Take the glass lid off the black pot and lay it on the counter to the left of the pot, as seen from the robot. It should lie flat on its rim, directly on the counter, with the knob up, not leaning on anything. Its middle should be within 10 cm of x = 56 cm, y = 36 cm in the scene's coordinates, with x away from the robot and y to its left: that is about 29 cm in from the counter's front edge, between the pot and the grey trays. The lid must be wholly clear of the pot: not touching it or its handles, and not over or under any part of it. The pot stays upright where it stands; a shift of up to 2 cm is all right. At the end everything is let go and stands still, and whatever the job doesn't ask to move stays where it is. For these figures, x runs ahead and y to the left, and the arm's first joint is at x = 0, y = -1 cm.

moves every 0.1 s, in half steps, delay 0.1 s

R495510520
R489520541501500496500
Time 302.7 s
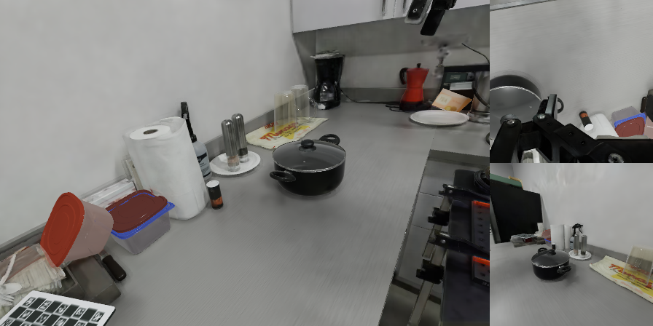C527 R566507356471596498429477434087e688453295

R484532566
R477540588501500492500
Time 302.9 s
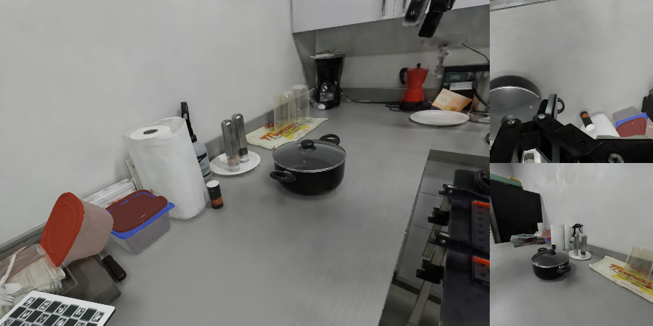C527 R566509358471596498428477434087e687452296

R474544597501498490500
R478530576501496492500
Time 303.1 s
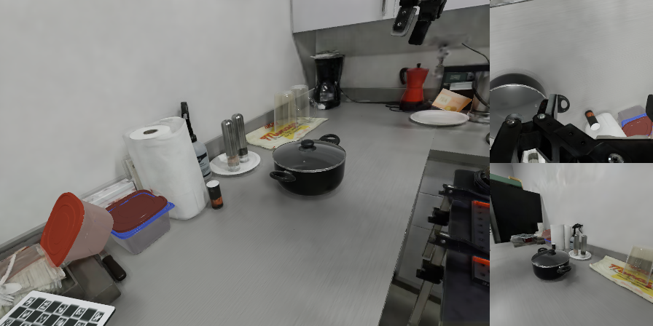C527 R565512363472596498427478435087e683449297

R476526578501496492500
R474526581503496494500
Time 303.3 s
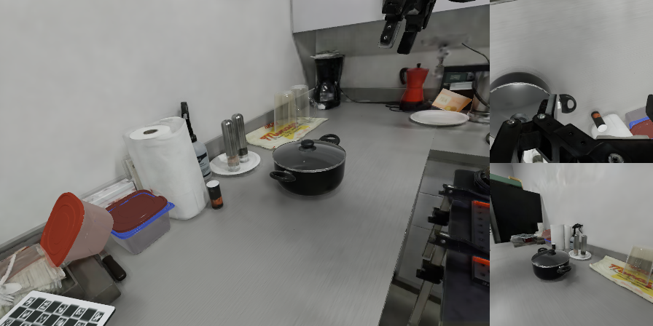C527 R564516368475597498427479435087e679445300

R472528593503496492500
R476524578503496494500
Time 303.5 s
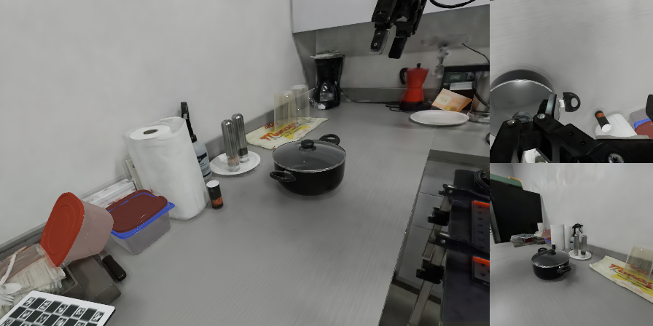C527 R562518373476597498426480435087e674442303

R476528582503496492500
R473530587503496492500
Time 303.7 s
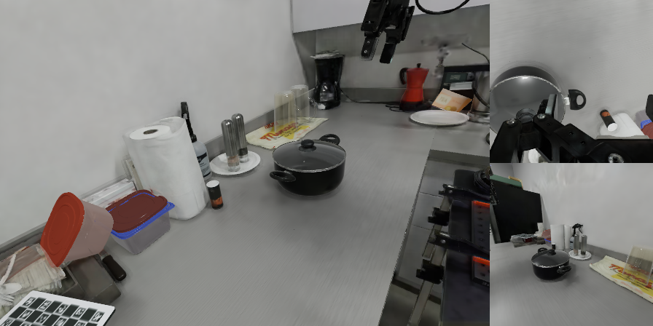C527 R561520378478597498426481436087e670439307

R472534595503496492500
R476528580503496494500
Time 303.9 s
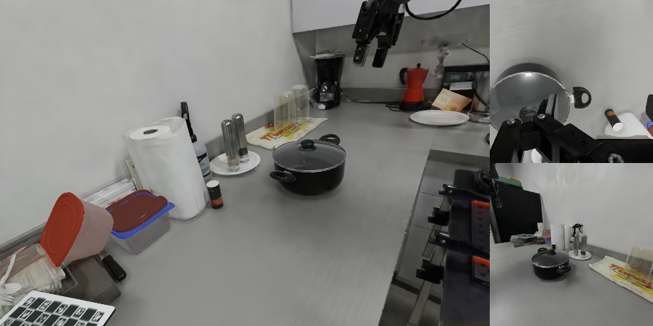C527 R560523383479598498425483436087e665436310

R475532584501496494500
R475534586503496492500
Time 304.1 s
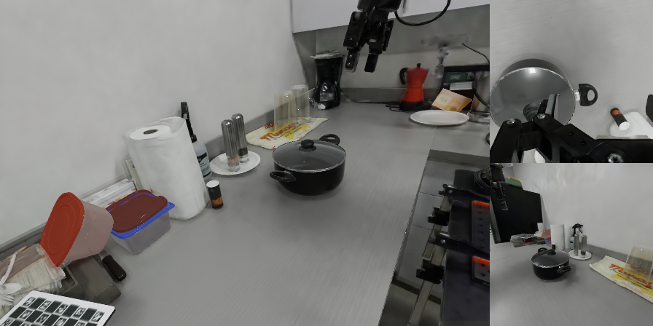C527 R558526388481598498425484436087e660434314

R472538593503496492500
R476530580503496494500
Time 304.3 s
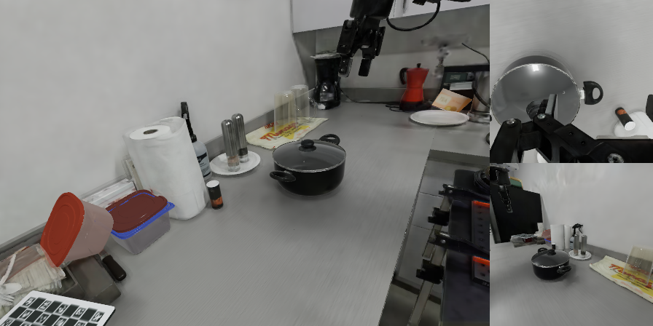C527 R557529393482598498425485436087e656433318

R476534582503496494500
R475538586503496492500
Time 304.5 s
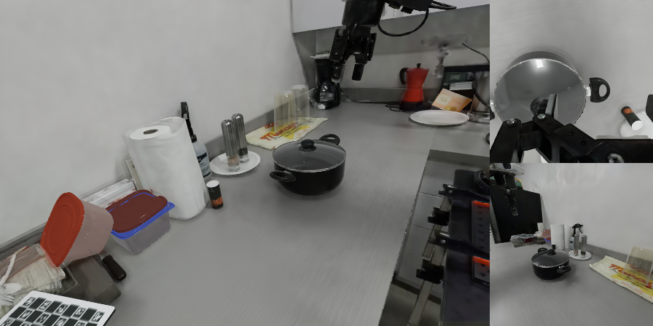C527 R556532398484599498424486436087e651432322

R474542593503496492500
R476534580503496494500
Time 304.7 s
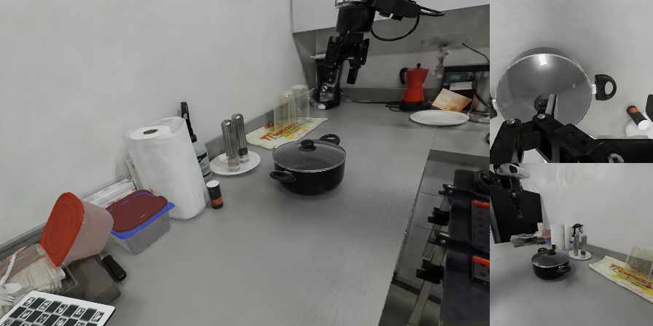C527 R555535403486599498424488436087e647432326

R476540582503496494500
R475544584503496492500
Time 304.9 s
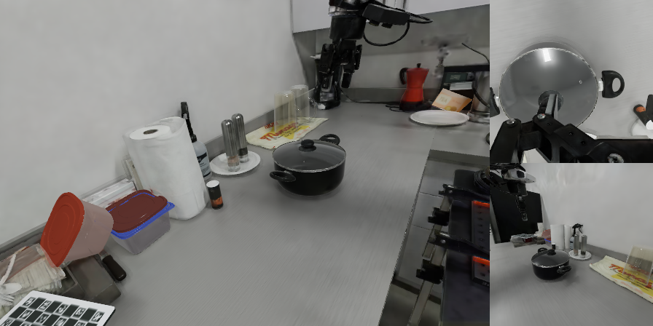C527 R553538408487599498424489436087e642432331

R474548591503496492500
R478538578503496494500
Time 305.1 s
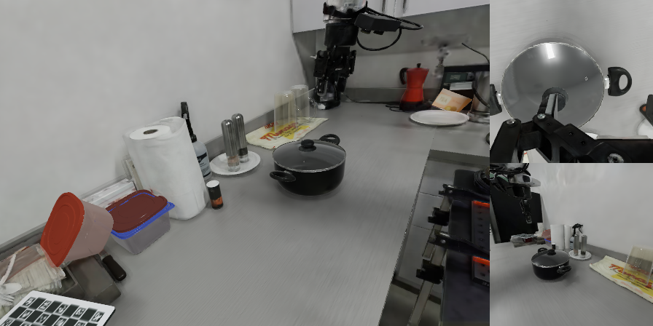C527 R552541412489599498424490436087e638432335

R478544580503496494500
R478550580505496493500
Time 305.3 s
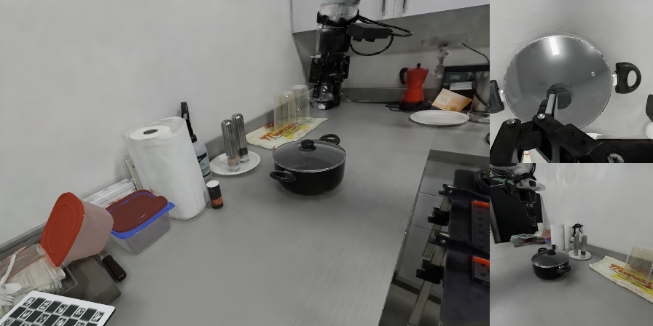C527 R551545417490600498423491436087e634433340

R475556586505496493500
R479546572505496495500
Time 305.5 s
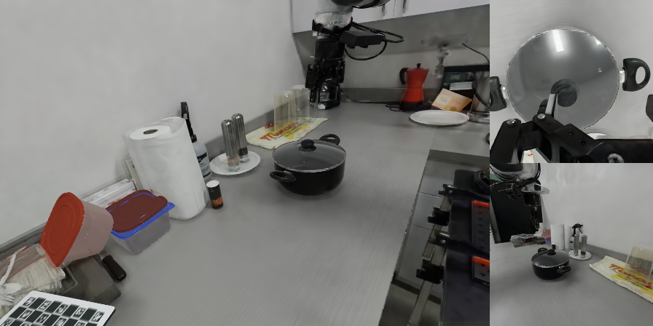C527 R550549421492600498423493436087e630434344

R479552572503496494500
R481556570503496492500
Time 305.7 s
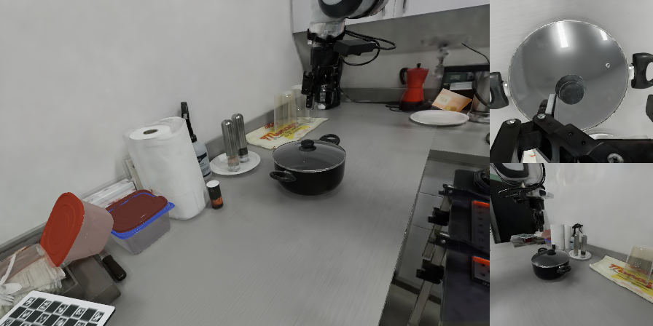C527 R549553425494600498423494437087e626436348

R481560570505496493500
R482550562505496495500
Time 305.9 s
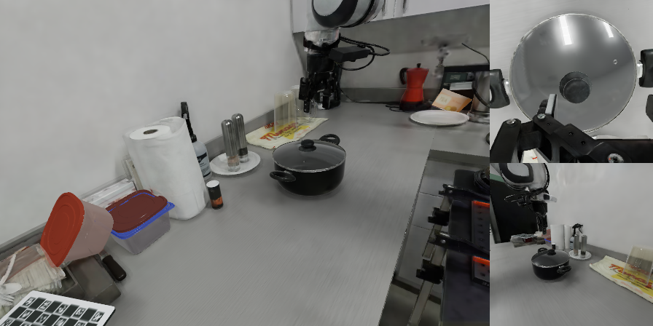C527 R548557429495600498423495437087e622438351

R485546553505496495500
R487540543502496496500
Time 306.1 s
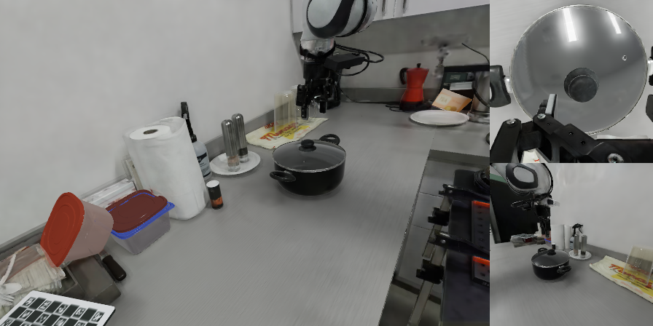C527 R547562432497600498423497437087e619441355

R489534537504496497500
R492528533504496497500
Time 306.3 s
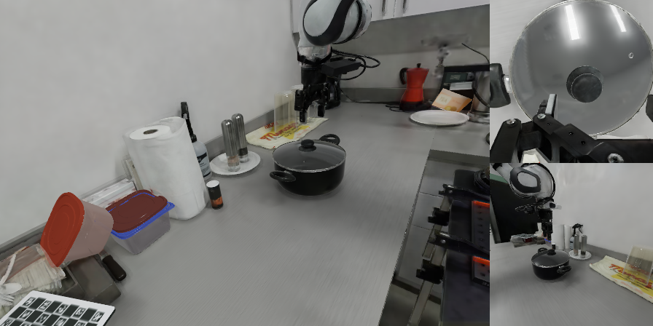C527 R546566434498600498423497437087e616442357

R494522531504496497500
R494514528
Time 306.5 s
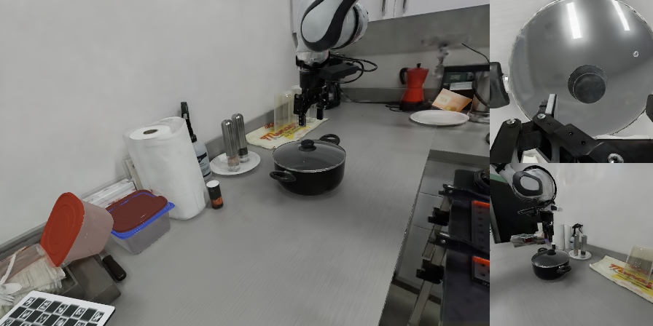C527 R546568435499600498423498436087e615444359

R495512524
R495512522
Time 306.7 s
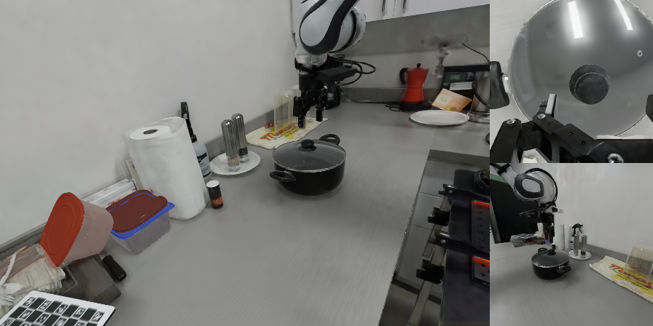C527 R546570436500600498423498436087e614445360

R497512520
R497514520
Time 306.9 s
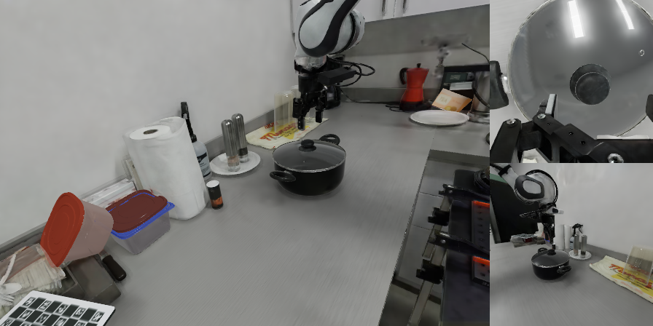C527 R545571436500600498423499436087e613445361

R497510520
R498504518
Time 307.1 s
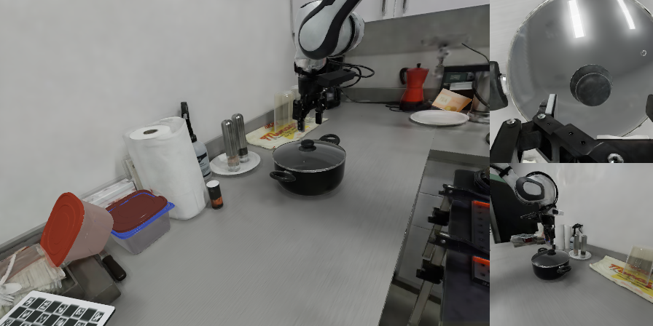C527 R545572436500600498423499436087e613446361

R498500518
R498496518
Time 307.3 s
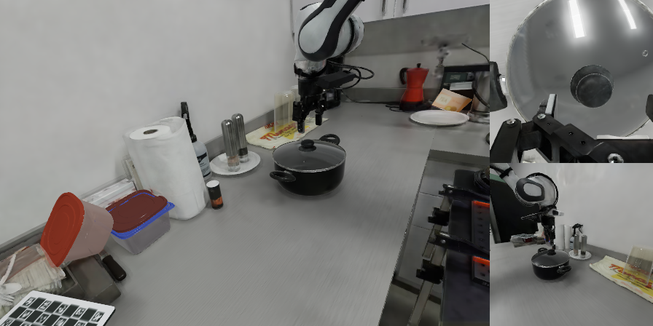C527 R545573436500600498423499436087e612446361

R498494518
R498494516
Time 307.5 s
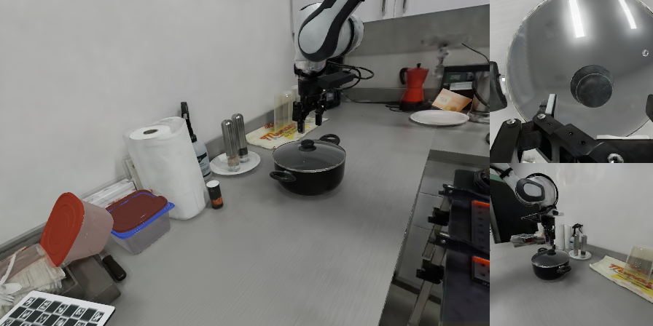C527 R545573437500600498423499436087e612446362

R500496514
R499500510
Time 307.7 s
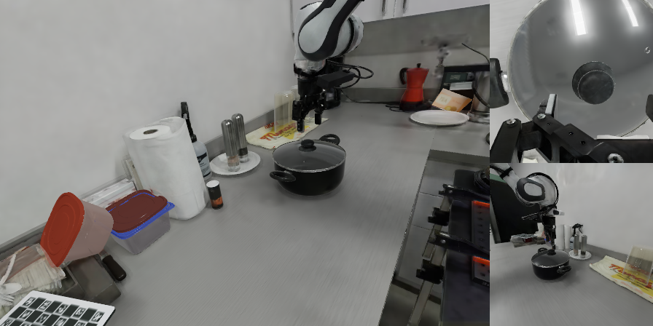C527 R545573438500600499423499436087e612446362

R499500504
hold
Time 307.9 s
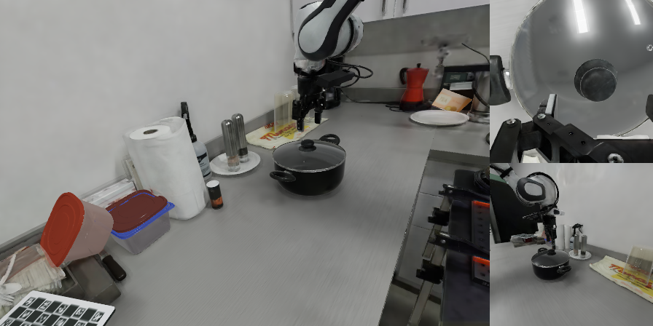C527 R545572439500600500423500436087e612446362

hold
hold
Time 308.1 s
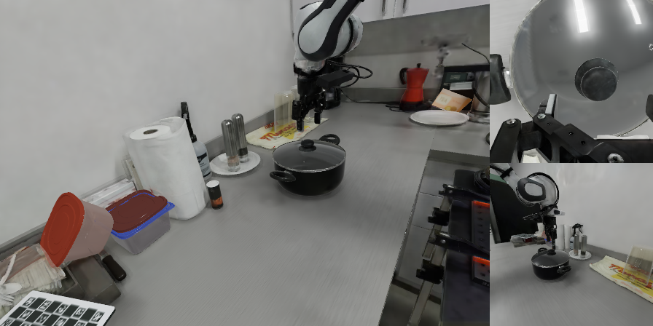C527 R545573439500600500424500435087e612446362

hold
R498518498
R496536498
R495556495
R495570493
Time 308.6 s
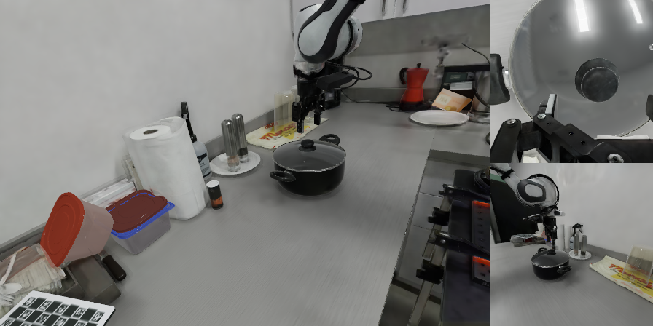C527 R545575439500600500424500435087e611447363

R495564493500500498490
R495552491498500500490
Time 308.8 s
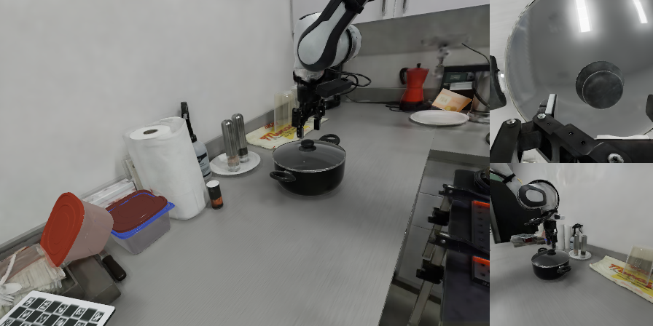C527 R545580439500600500424500435086e609449364

R497530494500500500484
R497512496500502500492
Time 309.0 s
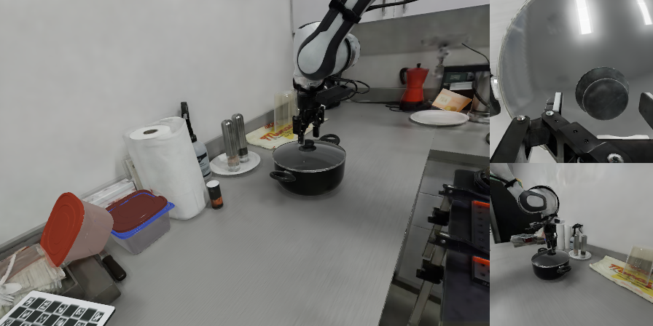C527 R545584439501600500424501435077e608451366

R495500495500502500486
R495496495500502500493
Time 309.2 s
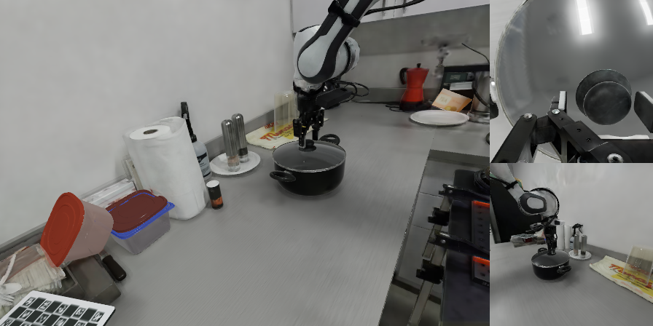C527 R545586439501600500424501435068e607451366

R497496496500502500490
R497498496
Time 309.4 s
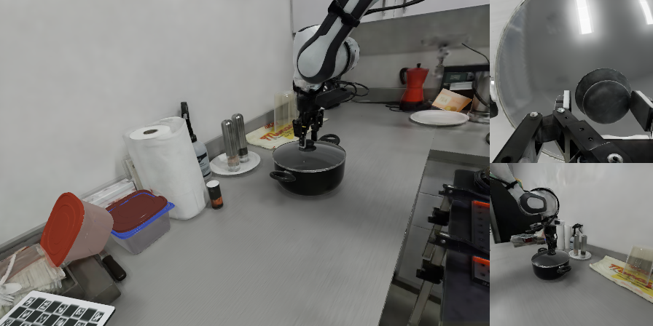C527 R544585439501600500424501435062e607451366

R499498496500502500494
hold
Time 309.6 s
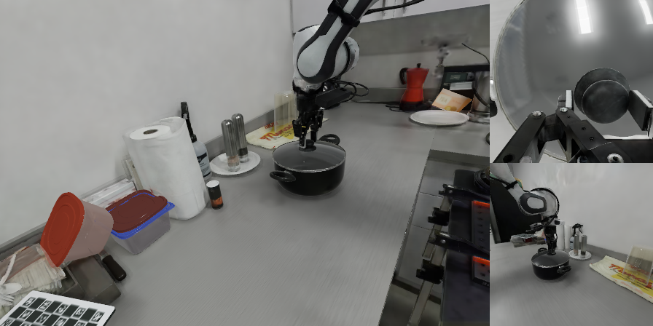C527 R544585438501600500424501435058e607451366

R501500496500502500460
R500500498500502500460
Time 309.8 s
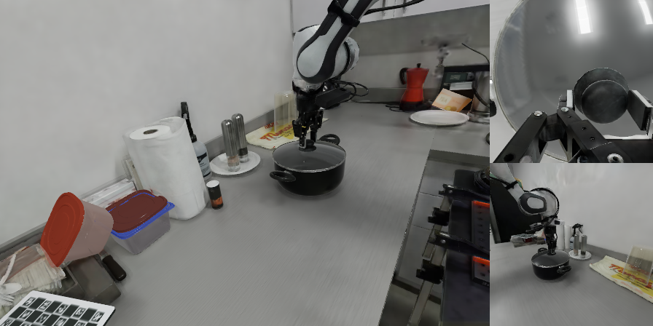C527 R544585438501600500425501434056e607451366

R502500498500502500460
R504500499498502500460
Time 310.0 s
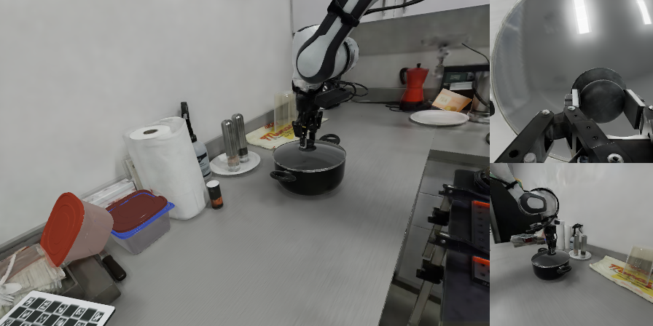C527 R544585438500600500424501434047e607451366

R504500499498502500460
R504500499498502500460
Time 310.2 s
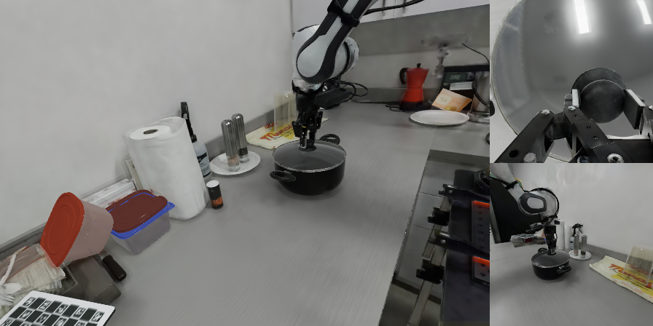C527 R544585438500600500424501435047e607451366

R504484499
R504470499
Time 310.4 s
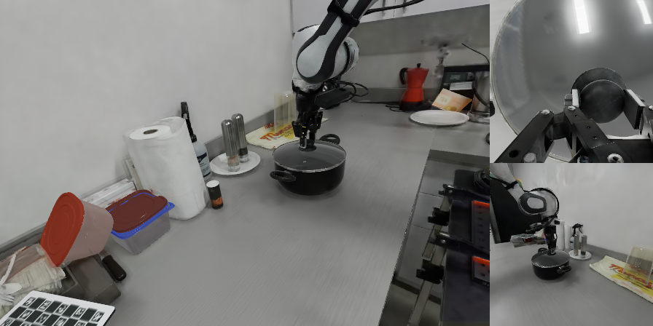C527 R544585438500600500424501435047e607451366

R504446499
R504424499
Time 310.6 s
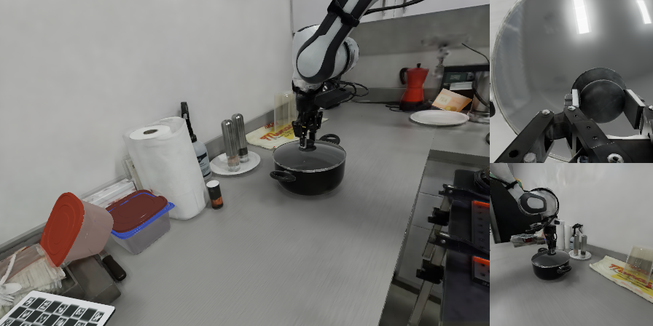C527 R544585438501600500424501435047e607451366

R502412500
R500408500
